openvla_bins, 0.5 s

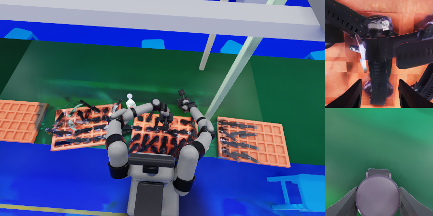R 149 -55 1461, -24 -18 95, 94 -29 18, 43. L 25 110 1332, -3 57 82, -100 -7 1, 40. Camera 1303, 2 -46 -89

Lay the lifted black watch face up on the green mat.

127 130 131 128 128 128 90 128 128 135 129 129 132 124
